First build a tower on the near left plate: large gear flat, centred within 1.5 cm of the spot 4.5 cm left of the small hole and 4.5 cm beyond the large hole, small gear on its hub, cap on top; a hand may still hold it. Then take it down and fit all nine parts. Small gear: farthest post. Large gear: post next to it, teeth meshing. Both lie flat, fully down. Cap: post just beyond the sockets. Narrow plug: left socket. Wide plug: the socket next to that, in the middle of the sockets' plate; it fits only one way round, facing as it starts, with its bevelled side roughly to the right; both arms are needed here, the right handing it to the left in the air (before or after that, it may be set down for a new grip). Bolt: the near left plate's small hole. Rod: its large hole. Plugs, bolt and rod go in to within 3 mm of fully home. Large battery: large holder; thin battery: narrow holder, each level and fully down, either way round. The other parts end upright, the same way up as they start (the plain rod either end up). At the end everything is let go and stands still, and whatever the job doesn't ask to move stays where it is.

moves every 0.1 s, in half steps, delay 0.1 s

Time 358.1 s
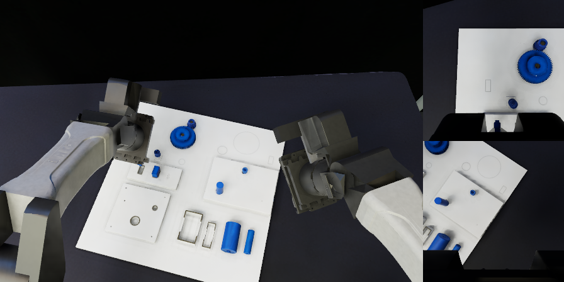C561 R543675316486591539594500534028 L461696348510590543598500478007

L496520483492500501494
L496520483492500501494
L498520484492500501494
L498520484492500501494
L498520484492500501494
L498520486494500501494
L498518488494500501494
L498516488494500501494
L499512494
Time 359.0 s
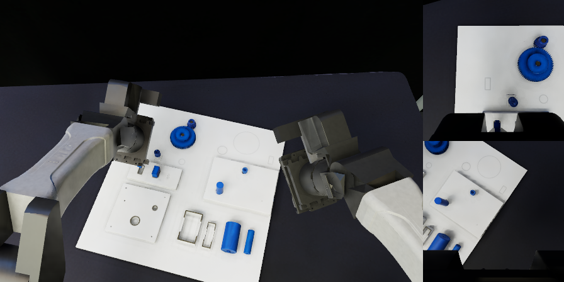C561 R543675316486591539594500534028 L461697347510590542598500478007

L499512494
L499510496
L500508498
L500506500
L500506500
L500506500
hold
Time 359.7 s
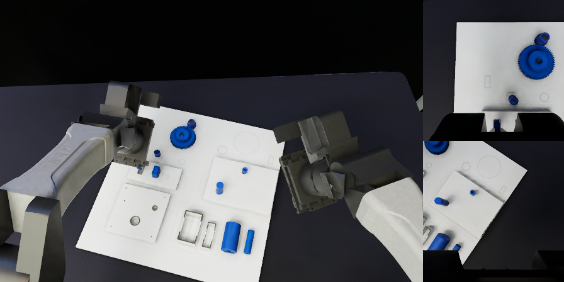C561 R543675316486591539594500534028 L460698346510591541598500478007

hold
hold
hold
hold
L498500500
L498502498
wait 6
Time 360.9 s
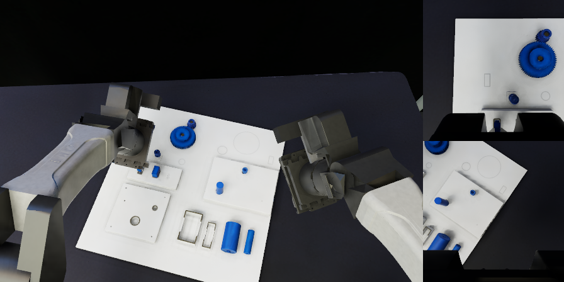C561 R543675316486591539594500534028 L460699345509591540598500478007

hold
L500496502
L500496502
L500496502504500499494
L499496504506500499494
L500496500
L498494500
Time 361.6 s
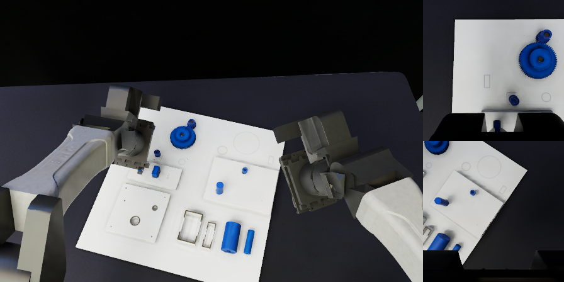C561 R543675316486591539594500534028 L460700346510591541597500478007

L500492500
L500492500
L500492500
L500492502
L502492502
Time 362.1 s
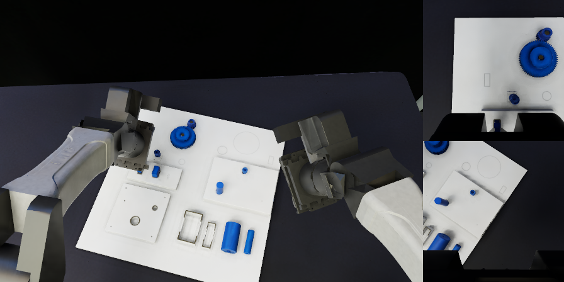C561 R543675316486591539594500534028 L460700345510591541597500478007

L501492504
L501492504
L501494504
L499496504
hold
